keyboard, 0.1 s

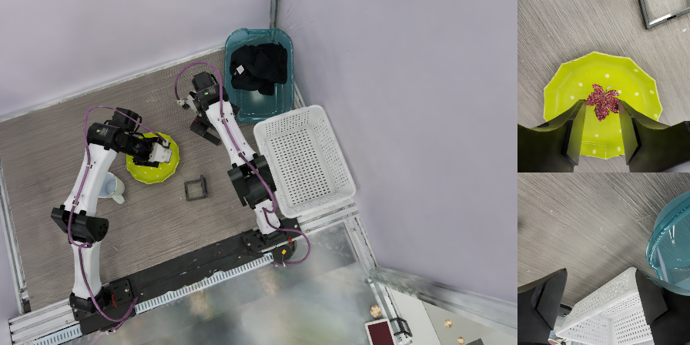R -119 976 347, -14 99 6, 50 1 87, 86. L -350 1027 270, 53 85 -6, -18 4 -98, 42. Camera 1107, 0 98 20, 100 0 0

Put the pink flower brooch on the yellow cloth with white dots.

L> d1 x7
